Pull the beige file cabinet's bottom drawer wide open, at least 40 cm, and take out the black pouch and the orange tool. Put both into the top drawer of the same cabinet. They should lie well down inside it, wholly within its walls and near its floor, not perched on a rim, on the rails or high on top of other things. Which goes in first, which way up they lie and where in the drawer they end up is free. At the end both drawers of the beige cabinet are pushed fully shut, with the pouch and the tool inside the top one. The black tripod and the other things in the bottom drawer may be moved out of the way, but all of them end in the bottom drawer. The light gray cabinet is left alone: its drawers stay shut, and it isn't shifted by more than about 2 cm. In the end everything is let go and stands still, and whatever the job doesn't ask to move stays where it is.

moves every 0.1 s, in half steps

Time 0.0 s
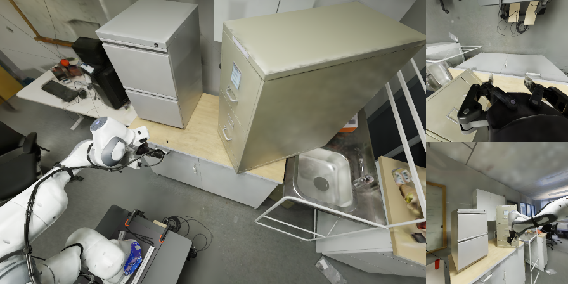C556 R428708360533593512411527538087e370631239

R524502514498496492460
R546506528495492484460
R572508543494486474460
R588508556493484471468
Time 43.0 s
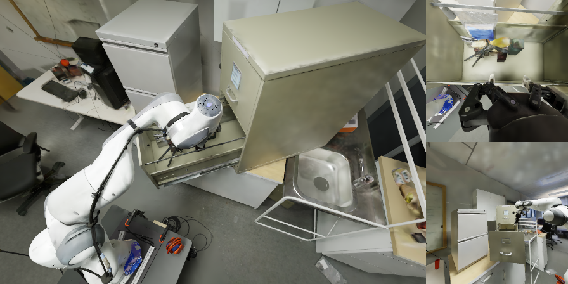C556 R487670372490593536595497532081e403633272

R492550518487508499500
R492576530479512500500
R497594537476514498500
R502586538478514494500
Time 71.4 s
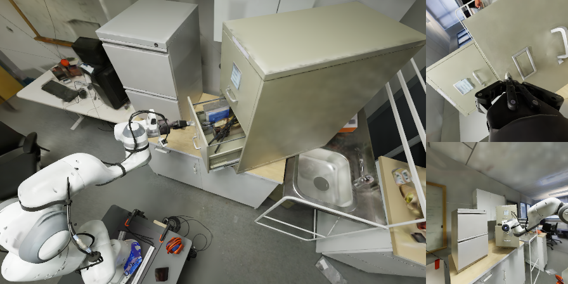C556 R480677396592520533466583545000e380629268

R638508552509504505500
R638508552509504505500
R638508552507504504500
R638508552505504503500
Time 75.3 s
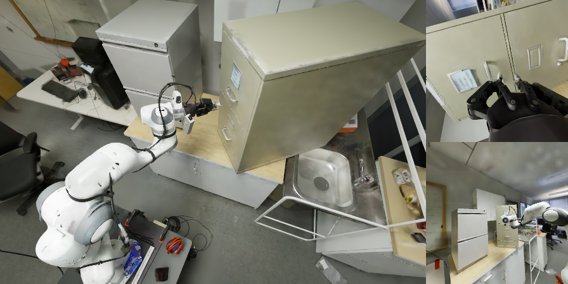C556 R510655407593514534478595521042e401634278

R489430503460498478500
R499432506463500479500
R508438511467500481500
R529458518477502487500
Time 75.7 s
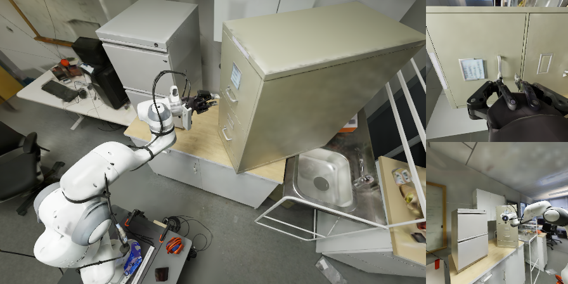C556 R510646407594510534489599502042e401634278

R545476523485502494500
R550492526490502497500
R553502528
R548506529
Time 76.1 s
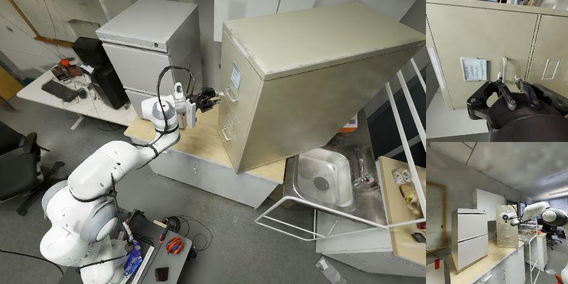C556 R515644408594510533491600497042e404635280

R541504530
R534500528
R528498527
R522496526
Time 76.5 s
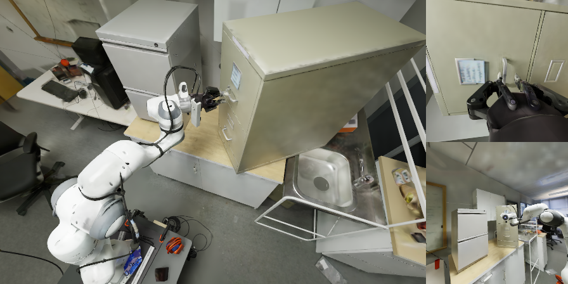C556 R520645410594511532490599496042e408637282

R520496525
R520496525
R520498525
R517498523
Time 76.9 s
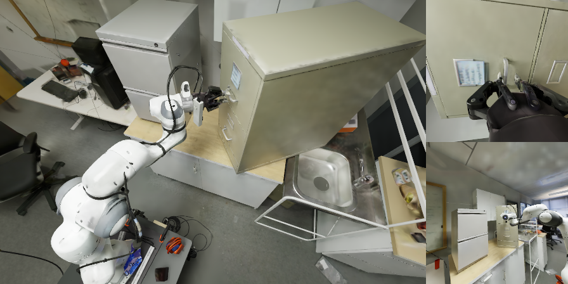C556 R522645410594510532490599496042e410638283

R512498523
R509498521501500498460
R505496519501500498460
R504496518501500498461
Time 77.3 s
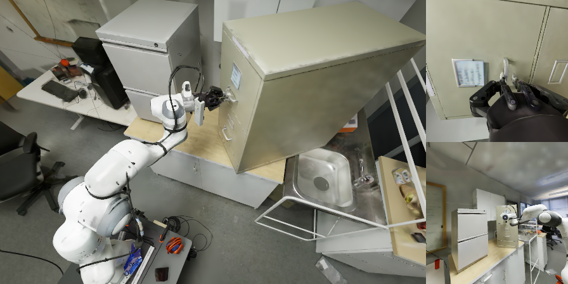C556 R523644411594510532490599497023e410639284

R505496516501500498472
R503504515501500498482
R503512515500500500488
R503512515502500501488
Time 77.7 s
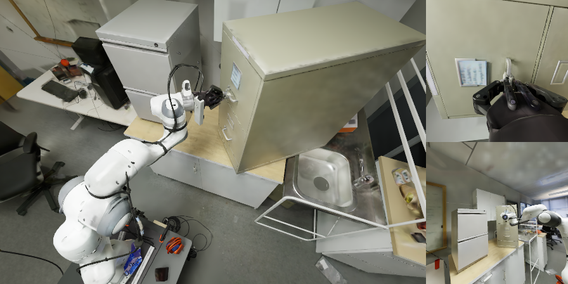C556 R523643411594509532492600497011e410639284

R503512515502500501488
R503512515
R503512515
R503512515
R503512515
R503512515
R503512515
R503512515
R503512515
R503512515
R503512515
R503512515
R503512515
R503512515
R503512515
R503512515
R503512515
R503512515
R474512506
R446512495
R418512486
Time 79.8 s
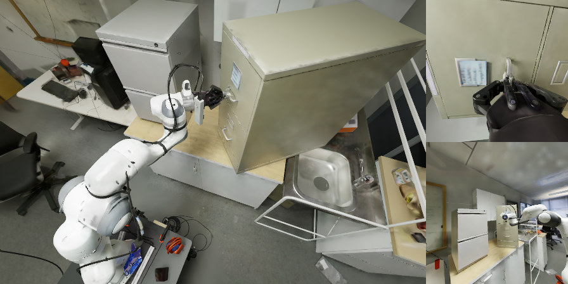C556 R523643411594509532492600497011e410639284

R417512485
R392512476
R372512470
R353512464
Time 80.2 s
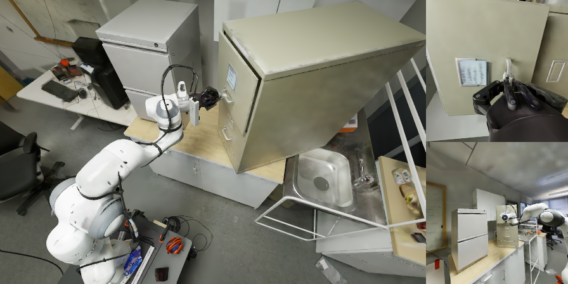C556 R517643409595508532492600496011e406637282

R369512468
R363512467
R358510464
R350510462
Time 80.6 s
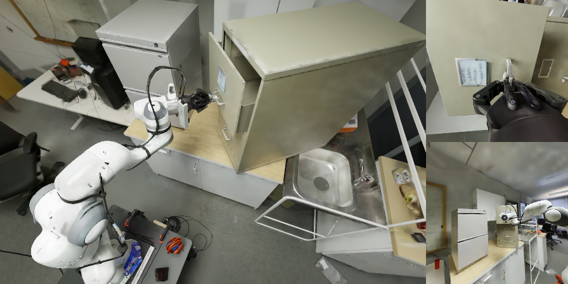C556 R506643405595509531492600496011e397633277

R371510469
R365510468
R361510466
R351510463
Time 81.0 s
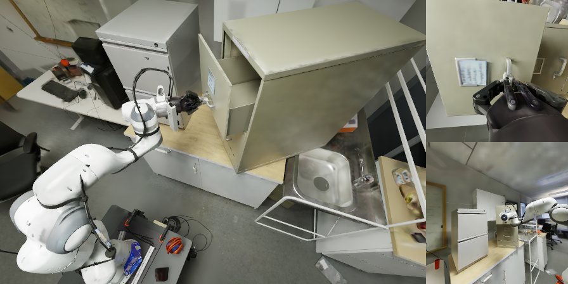C556 R495643402595509531492600496011e389630272

R371508469
R365508466
R361508466
R353508464
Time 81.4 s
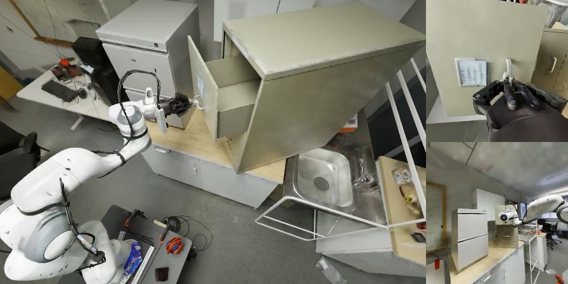C556 R484643398595510531491600496011e381629267

R372508470
R367508467
R363508467
R356506463
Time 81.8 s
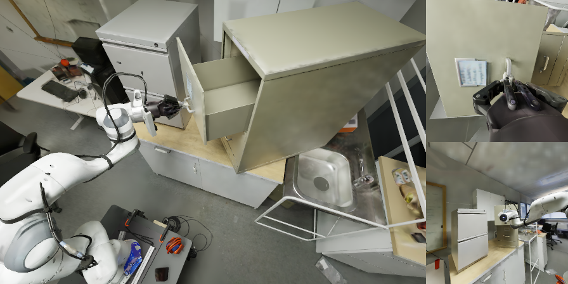C556 R473643394595510531491599496011e373629262

R375506469
R371506469
R367506467
R359506465
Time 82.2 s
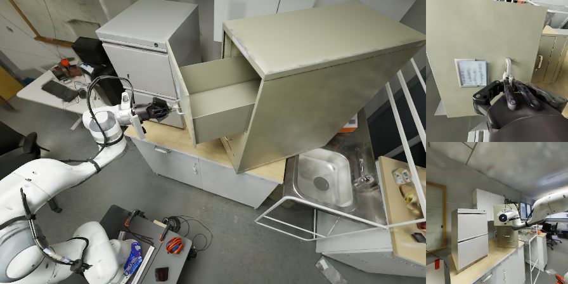C556 R462643391595510531490599497011e367630256

R379506471
R373506468
R369506468
R362506464
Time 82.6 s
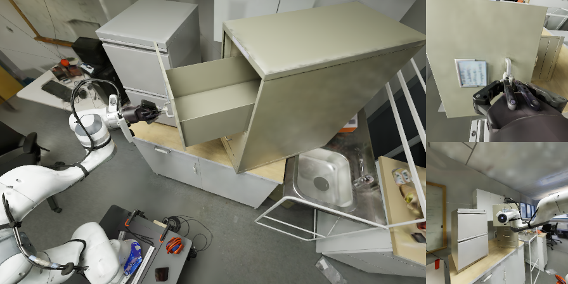C556 R451643387595510531490599497011e361631251

R380504472
R375504469
R372504467
R364504465
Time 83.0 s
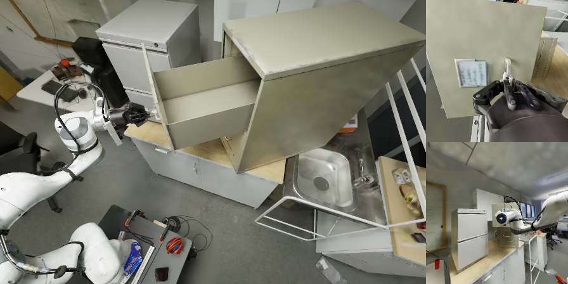C556 R440643383595510530490599497011e357633246

R385504472
R380504469
R377504470
R372504467
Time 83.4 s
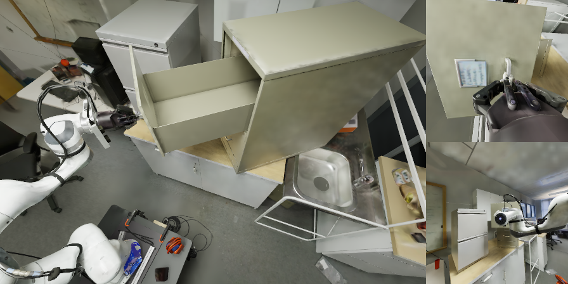C556 R428643379595511530490599497011e353635241

R387504473
R391504473499494497490
R401502477499494497490
R408502480499494497490
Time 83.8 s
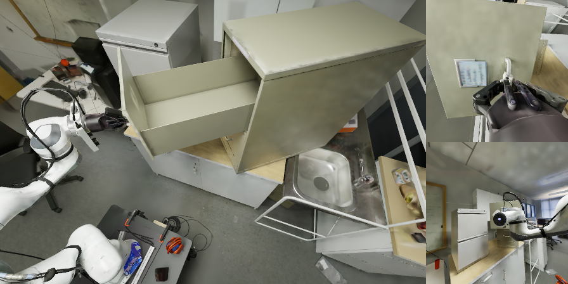C556 R419643376595511531490599497011e351637236

R414502482
R424502485
R430502486
R433502488
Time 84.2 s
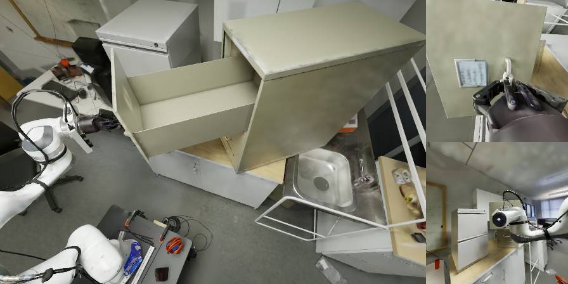C556 R414643374594511531489599497011e350638234

R435502489
R435502489
R435502489
R437502490
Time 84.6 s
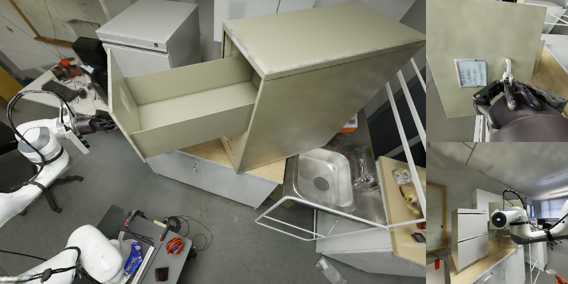C556 R411643373594511531489599497011e350638233

R441502490500496496530
R447502493500496496530
R453502494500498496530
R478506486499502497520
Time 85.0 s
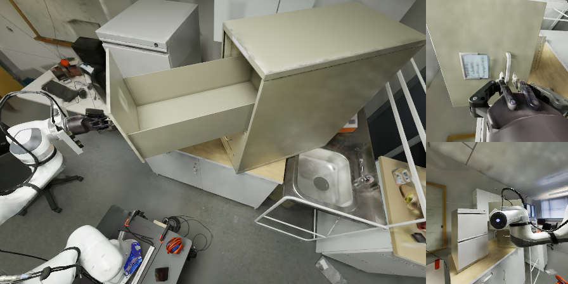C556 R403642375593509536491600498036e350639232

R502512480498506499511
R509514480497508501500
R509514480498508499500
R508510482498506499500
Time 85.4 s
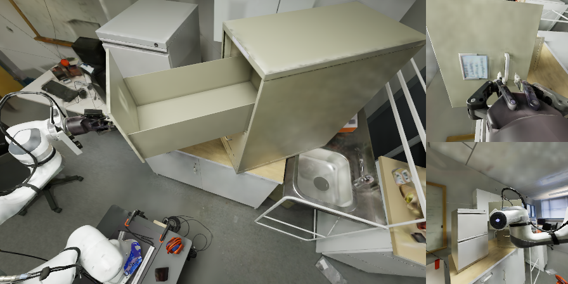C556 R403643374593510534490599497042e349639232

R505506487
R505500491
R503498495
hold
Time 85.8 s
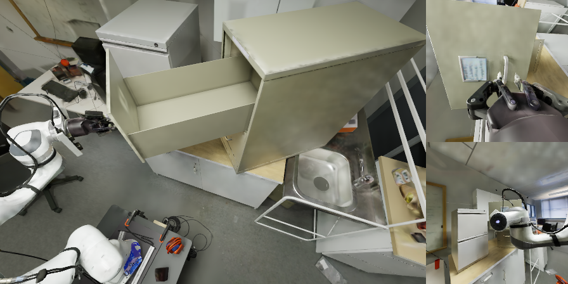C556 R404644372594509532491600497042e348640231

hold
hold
hold
hold
hold
R498500503
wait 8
R497502480500504500500
R495502456499508497500
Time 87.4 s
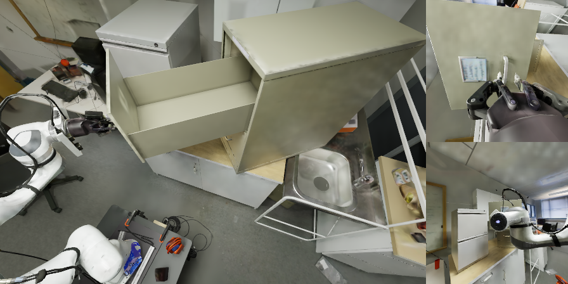C556 R404644372594510532491600497042e347641231

R500508427497516498500
R506514403495524497500
R511518390493528496500
R517526388492532498500
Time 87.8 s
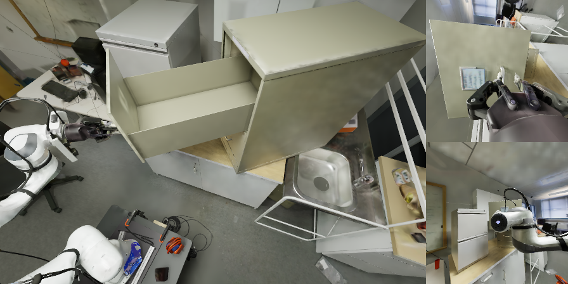C556 R405646361597511522490599495042e346642228

R523532389490532501500
R525538390489532503500
R520528415492524502500
R521532418493524505500
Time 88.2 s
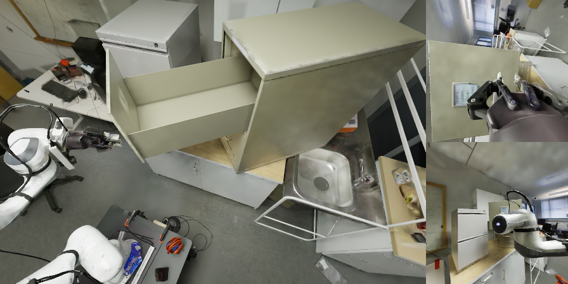C556 R408651349599515507486599491042e344645225

R521538413492526507500
R525546406491528511500
R520534424493522508500
R522536423497522510500
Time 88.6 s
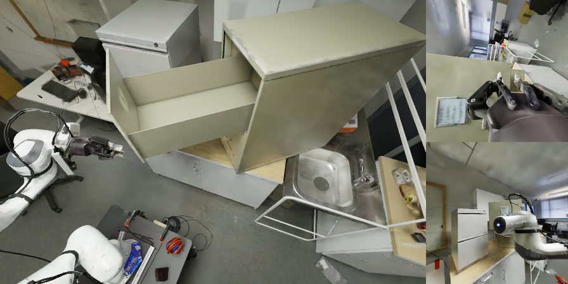C556 R411657339598521495479597489042e343645225

R525540418498524512500
R529548406497528517500
R524536424498522512500
R524538424500522512538
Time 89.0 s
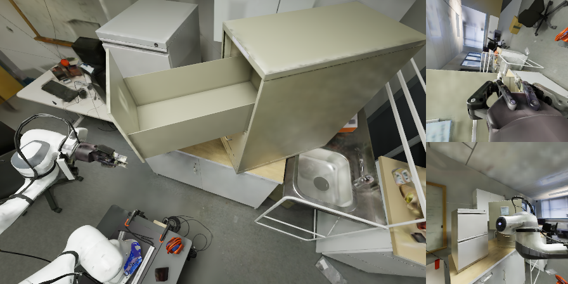C556 R414664330595528484470595490043e343646224

R523544419504524514538
R526552409505528516535
R520538427505522512525
R520542427508524511515
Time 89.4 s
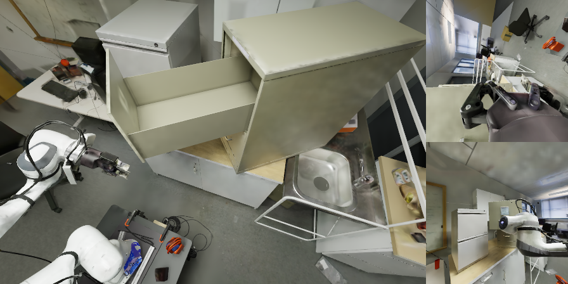C556 R417671321589537474461592494077e343647222

R521548422512526511505
R523554414514530512500
R524558408518534512500
R525562406520536513500
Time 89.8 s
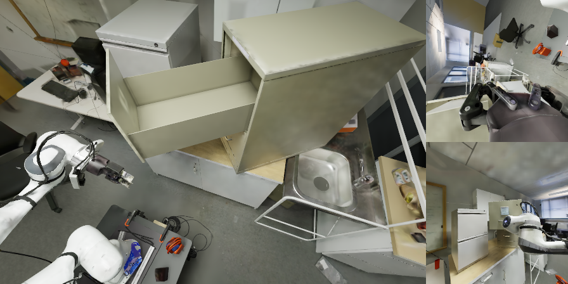C556 R419679311582546465452588503079e343648220

R523558414519534511500
R523558414519536511500
R522560411522538510500
R520554419518536508500
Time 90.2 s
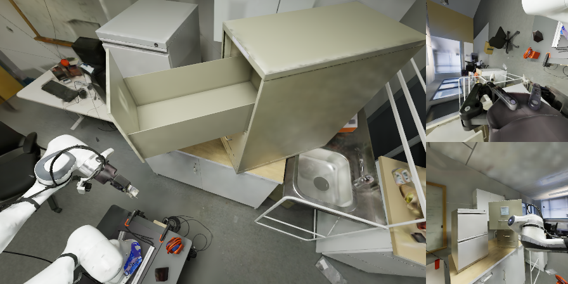C556 R422688301572555457446583517079e342649218

R521556418521538507500
R519562417523540508500
R516554426519536506500
R519558426521538507500
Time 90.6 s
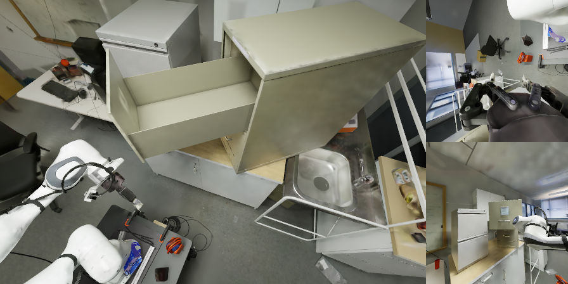C556 R424696292560564452445577533079e341651217

R520564424521540507500
R517554436519534506500
R520560436519536506500
R523566435523538508500
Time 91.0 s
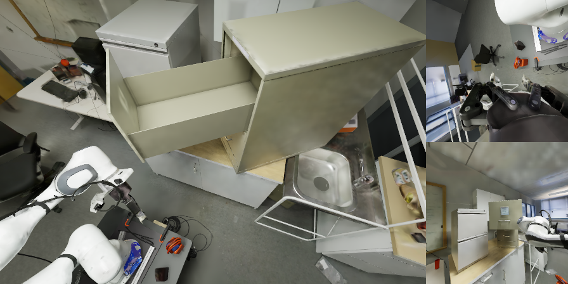C556 R426704283548571448447570547079e339653217

R520558445519534506500
R522564441519536506500
R523570439520538509500
R518560448517534507500
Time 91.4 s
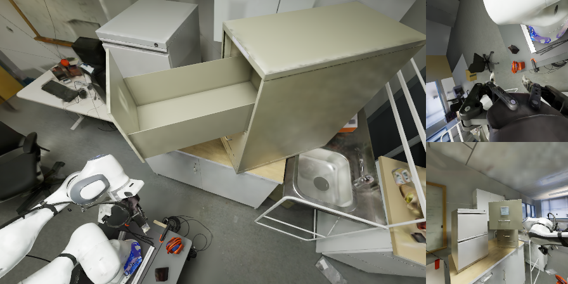C556 R429712276534578447451563561079e337653218

R520566445517536510500
R519570442519538511500
R517562450516534509500
R519566446515534513500e505488512
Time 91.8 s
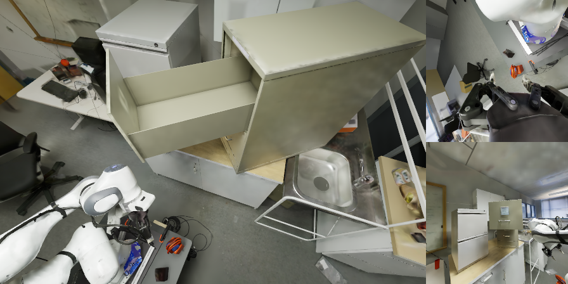C556 R432720268520584449457554572079e336653220

R520572445515536515500e513480518
R518564451511532513500
R523568446510534515500
R529572440509534517500
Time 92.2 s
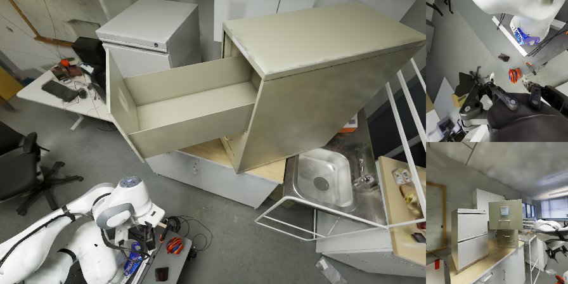C556 R434728262505590456463543583079e337650223

R528566442507530516500
R528570438508528518500
R529574436511526522500
R527568439509522521500
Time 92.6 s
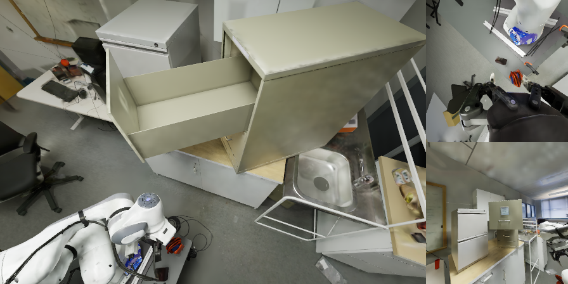C556 R437737255491593464472532591079e341645228

R531572437512520523500
R534572434516518525500
R534564439515514522500
R534560439515510522500
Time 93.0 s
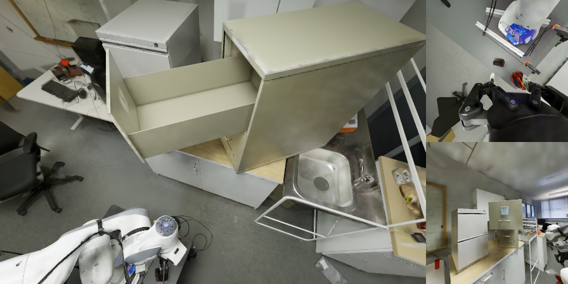C556 R441747249478595477478519596079e350639232

R531556444514508519500
R528550449513504518500
R523546455509504517500
R517538466508502514500
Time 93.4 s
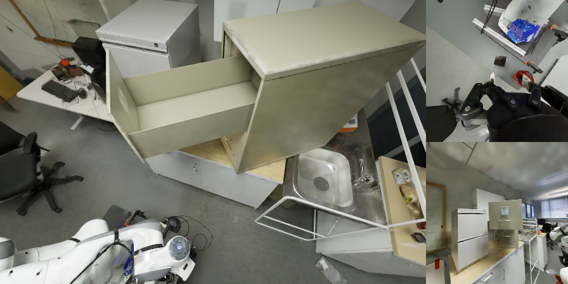C556 R445753242471595485480509598079e360634235

R512532475508502511500e562484505
R509528480508502511500
R507524483507502508500
R508522491507500508500
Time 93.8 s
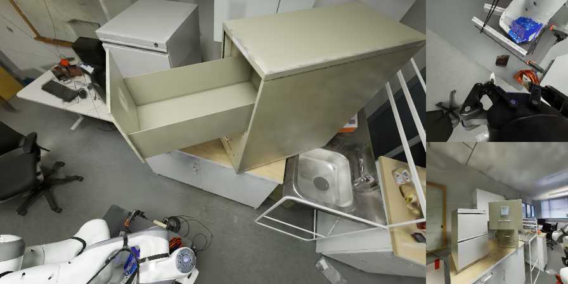C556 R447756239468594490481504598079e366633236

R507522492507500508500
R507522492507500508500
R506520494505500507500
R502516497502500505500
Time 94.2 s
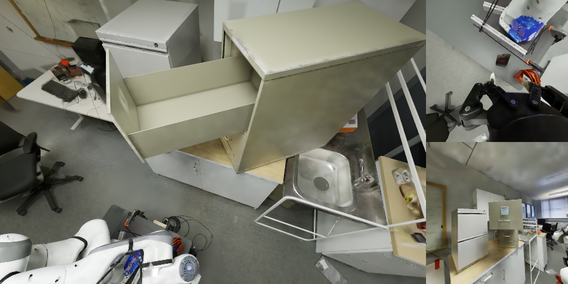C556 R448758237466594494481500598079e370632236

R500514500
R498510503
R497510505
R497508505
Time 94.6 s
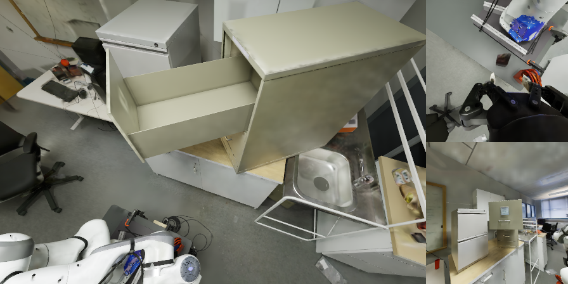C556 R448759237466594494481500598079e371632237

R498508503
R497506501
hold
hold
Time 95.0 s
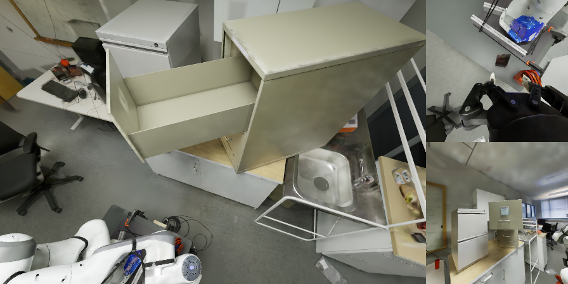C556 R448760238464593494481499598079e372631236

hold
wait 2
R484514491500510500500
R467528481498518499500
R453546474498524499500
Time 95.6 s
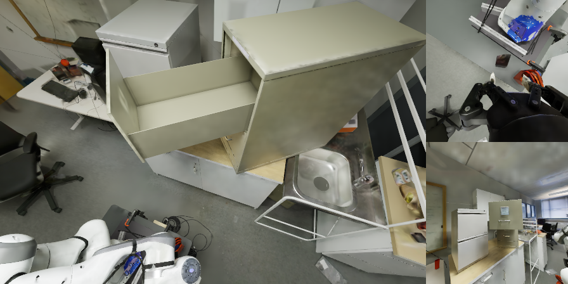C556 R447761237464593496486499599079e373631236

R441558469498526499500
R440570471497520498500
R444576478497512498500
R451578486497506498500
